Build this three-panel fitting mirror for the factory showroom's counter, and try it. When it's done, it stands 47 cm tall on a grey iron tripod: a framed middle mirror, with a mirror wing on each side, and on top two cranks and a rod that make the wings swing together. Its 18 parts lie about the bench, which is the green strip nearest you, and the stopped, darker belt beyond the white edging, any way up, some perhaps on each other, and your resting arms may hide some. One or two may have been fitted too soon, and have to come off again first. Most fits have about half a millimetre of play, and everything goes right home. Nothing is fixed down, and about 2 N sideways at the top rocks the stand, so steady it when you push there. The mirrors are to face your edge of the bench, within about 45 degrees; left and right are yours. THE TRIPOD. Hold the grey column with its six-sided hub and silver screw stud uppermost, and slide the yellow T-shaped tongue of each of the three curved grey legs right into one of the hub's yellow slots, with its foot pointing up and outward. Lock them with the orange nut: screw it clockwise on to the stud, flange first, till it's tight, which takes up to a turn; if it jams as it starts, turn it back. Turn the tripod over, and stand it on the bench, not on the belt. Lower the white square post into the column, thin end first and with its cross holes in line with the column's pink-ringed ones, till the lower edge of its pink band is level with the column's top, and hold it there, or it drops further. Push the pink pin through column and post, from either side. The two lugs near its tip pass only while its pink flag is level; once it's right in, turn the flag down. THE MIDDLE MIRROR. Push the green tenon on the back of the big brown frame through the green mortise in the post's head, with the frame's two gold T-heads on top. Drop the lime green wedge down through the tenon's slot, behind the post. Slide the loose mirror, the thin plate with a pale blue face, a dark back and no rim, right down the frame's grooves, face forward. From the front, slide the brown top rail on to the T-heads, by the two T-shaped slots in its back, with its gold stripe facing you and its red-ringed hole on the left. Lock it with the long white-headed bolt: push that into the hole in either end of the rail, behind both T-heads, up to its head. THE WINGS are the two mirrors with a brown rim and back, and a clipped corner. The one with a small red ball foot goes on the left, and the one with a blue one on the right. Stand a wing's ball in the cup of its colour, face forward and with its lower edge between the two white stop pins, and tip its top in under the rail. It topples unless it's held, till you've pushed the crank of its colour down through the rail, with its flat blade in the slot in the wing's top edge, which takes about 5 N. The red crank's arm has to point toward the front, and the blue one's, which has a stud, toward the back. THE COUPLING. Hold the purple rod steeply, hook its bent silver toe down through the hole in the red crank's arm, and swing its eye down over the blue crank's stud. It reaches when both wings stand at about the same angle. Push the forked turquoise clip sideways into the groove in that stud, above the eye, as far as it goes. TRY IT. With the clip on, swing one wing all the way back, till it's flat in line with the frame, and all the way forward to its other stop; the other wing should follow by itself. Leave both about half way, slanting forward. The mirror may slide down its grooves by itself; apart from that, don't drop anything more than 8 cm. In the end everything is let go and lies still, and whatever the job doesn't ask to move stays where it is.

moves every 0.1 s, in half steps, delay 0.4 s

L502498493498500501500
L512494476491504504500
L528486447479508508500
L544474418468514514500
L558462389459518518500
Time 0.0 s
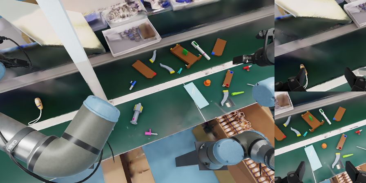C562 R620650368499587548600500502088 L354651363499588547600500502087

L570452365451522521500
L579440341445526520500
L588430322441528521500
L591420310440530519500
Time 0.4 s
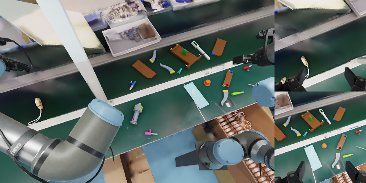C562 R620650368499587548600500502088 L360647351495595531600507494087

L592414307439530518500
L590410311439530515500
L582410321443530514500
L574416340449526512500
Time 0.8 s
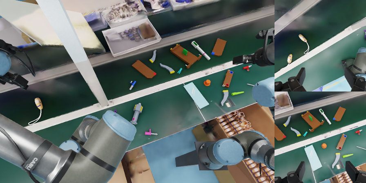C562 R620650368499587548600500502088 L375636320485599497596513474087

L561428364457522509500
L547444399468516506500
L530466436479510505500
L514484472492504503500
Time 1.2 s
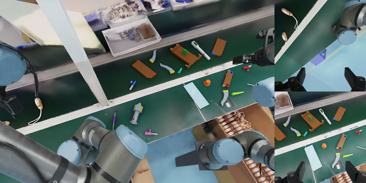C562 R620650368499587548600500502088 L390620287474590466588508453087

L504496492
hold
hold
hold
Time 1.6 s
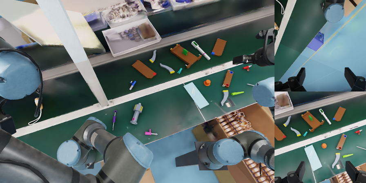C562 R620650368499587548600500502088 L397613273468583455584503446087

hold
L501502502500502500500
L504506512500508497500
L506514525502518493500
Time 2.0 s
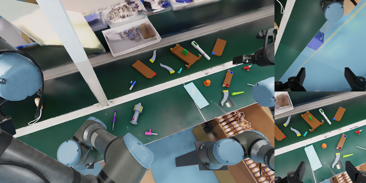C562 R620650368499587548600500502088 L397612273468583455584503445087

L512524541506528488500
L521530549507534485500
L533534555507540482500
L547538557506546481500
L560540555505550479500
L573542549501554477500
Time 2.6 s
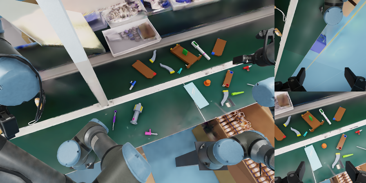C562 R620650368499587548600500502088 L399616279466587463575501434087

L584540538498554477500
L591538523497554475500
L597536508494552478500
L594534493491548477500
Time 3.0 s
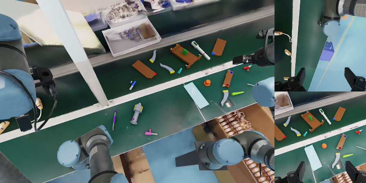C562 R620650368499587548600500502088 L409623289468592476552495414087

L590530481489546481500
L580526471488540484500
L570520467489536488500
L555518467490530490500
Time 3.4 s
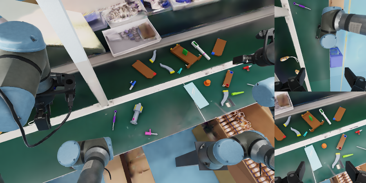C562 R620650368499587548600500502088 L426629291475595482519487403087

L539512472492522493500
L523508481494514495500
L511504492496506498500
hold
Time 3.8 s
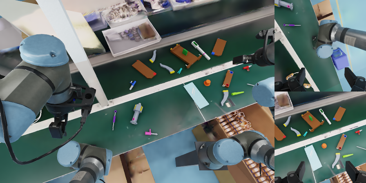C562 R620650368499587548600500502088 L439633286479596481495480402087

hold
hold
hold
L500502507501498502500
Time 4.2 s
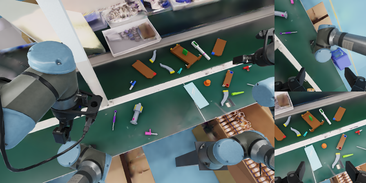C562 R620650368499587548600500502088 L442634283480596480489477403087

L507512527504496502500
L516524555510490503500
L526540583514486505500
L535554603518480507500
L543568617520478507500
L553580624525474507500
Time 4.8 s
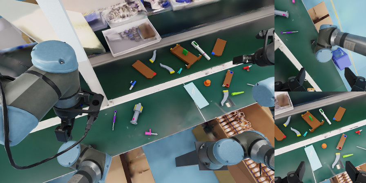C562 R620650368499587548600500502088 L443636288480596482491480403087

L560590627526472506500
L567600622528470504500
L569608615528470502500
L571610601528470502500
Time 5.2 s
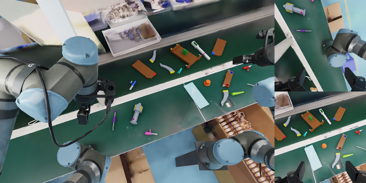C562 R620650368499587548600500502088 L451647308478597491505492400087

L569610588529470499500
L565606572526472498500
L557598558524474495500
L551586542521478495500
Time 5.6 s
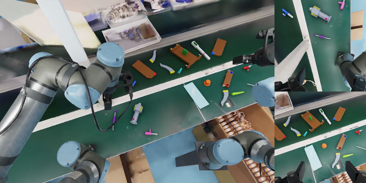C562 R620650368499587548600500502088 L463666329477597504524510403087

L541570532518482494500
L530554520514486495500
L517534513508492497500
L508516504
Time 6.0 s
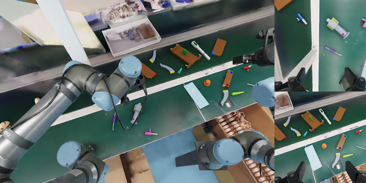C562 R620650368499587548600500502088 L474684341478596515540523411087

L503504500
hold
hold
hold
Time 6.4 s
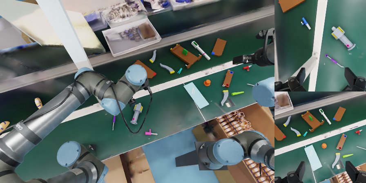C562 R620650368499587548600500502088 L478691343479596520546528416087

L501502502501498502500
L509516506504494499500
L518536511509490496500
L528558514514484492500
L535572514517480493500
L540586511520476490500
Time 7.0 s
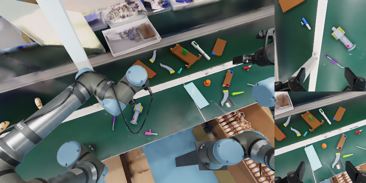C562 R620650368499587548600500502088 L478692344478595520547529416087

L542594507523474488500
L539600499525472484500
L537600490526470481500
L531598482525470480500
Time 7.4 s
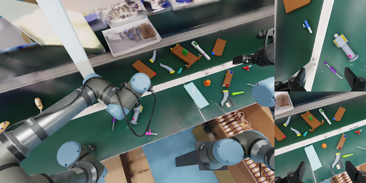C562 R620650368499587548600500502088 L484704346480594528557534426087

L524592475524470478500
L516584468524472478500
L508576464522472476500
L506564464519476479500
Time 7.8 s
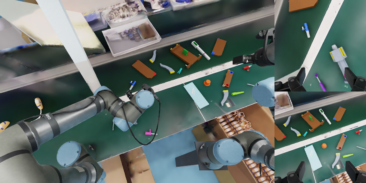C562 R620650368499587548600500502088 L491721345484591539574537443087

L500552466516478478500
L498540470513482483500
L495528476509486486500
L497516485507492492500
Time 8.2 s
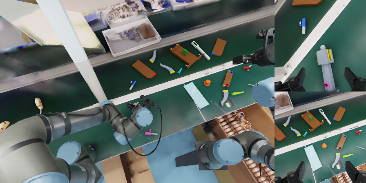C562 R620650368499587548600500502088 L493735339489586549587532463087

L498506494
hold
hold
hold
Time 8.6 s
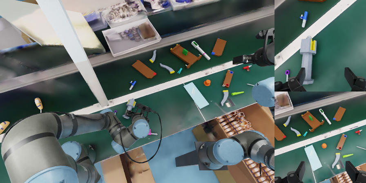C562 R620650368499587548600500502088 L493741335492584554593526473087

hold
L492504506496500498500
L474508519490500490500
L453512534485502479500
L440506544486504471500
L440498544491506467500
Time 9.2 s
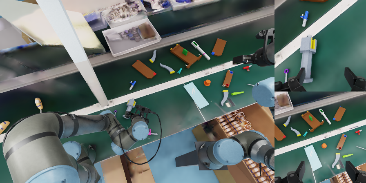C562 R620650368499587548600500502088 L492741335492583555593526473087

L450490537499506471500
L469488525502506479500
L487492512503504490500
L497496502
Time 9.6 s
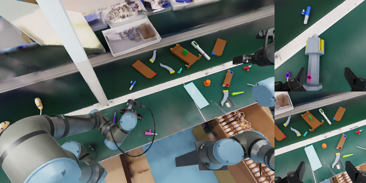C562 R620650368499587548600500502088 L483743342507588547595509470087

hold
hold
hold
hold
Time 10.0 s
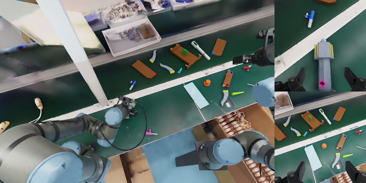C562 R620650368499587548600500502088 L479741345516586548594501467087

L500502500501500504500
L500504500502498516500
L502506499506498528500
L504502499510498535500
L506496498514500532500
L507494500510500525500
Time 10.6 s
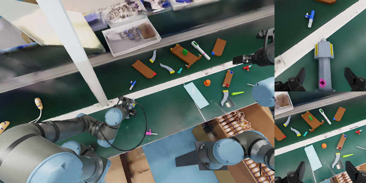C562 R620650368499587548600500502088 L479742344513587548594504467087

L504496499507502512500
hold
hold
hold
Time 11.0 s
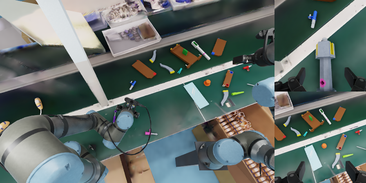C562 R620650368499587548600500502088 L480741344496584554592525469087

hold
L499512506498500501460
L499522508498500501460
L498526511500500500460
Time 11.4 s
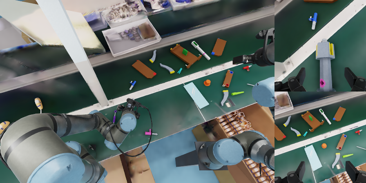C562 R620650368499587548600500502088 L480741344495583555591526469087

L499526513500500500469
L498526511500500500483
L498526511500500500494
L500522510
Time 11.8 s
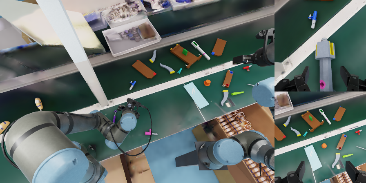C562 R620650368499587548600500502088 L480744345494583555591527469058

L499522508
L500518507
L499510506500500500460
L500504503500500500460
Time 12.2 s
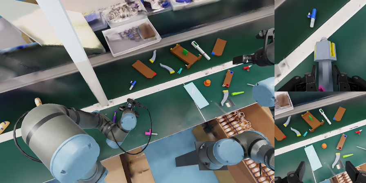C562 R620650368499587548600500502088 L480749347495583555591527469041

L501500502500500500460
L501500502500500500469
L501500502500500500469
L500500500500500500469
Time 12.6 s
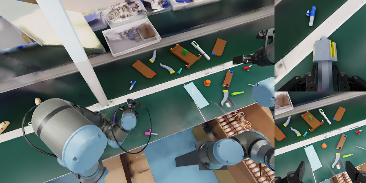C562 R620650368499587548600500502088 L480751348494583555591527469031

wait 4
L500488500
L500476500
L501464502
L501462502
L501464502
L501476502
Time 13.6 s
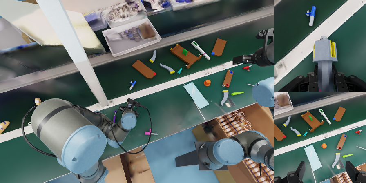C562 R620650368499587548600500502088 L480750348494584555591527469031

L501488502
hold
hold
R501512509497502500500
